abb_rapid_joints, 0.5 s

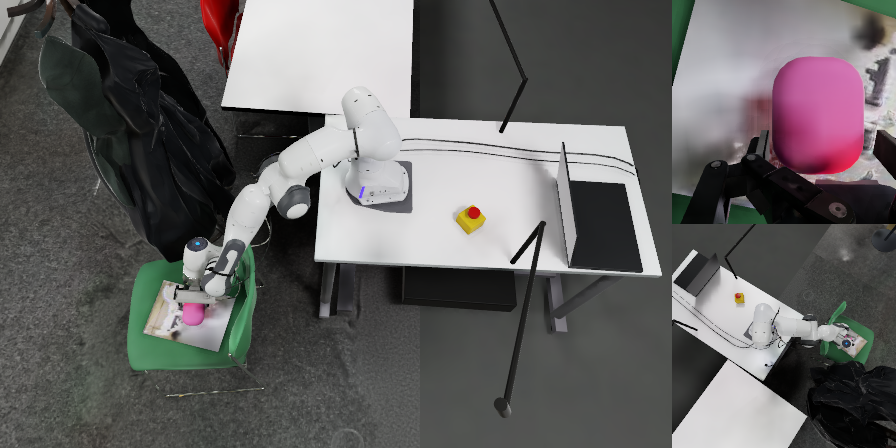R joints 29 100 6 -48 30 166 81, 621 391 -266, 20 33 -92, 97 9 24, 88. Camera 47 970 1611, 3 -45 -89, -100 -6 0
MoveAbsJ [29.5,100.4,5.8,-47.9,30.4,166.5,80.8], vmax, fine, tool0;
g_MoveTo 87.6;

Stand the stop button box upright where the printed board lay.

MoveAbsJ [25.9,88.9,9.6,-65.8,31.7,172.6,75.5], vmax, fine, tool0;
g_MoveTo 87.4;
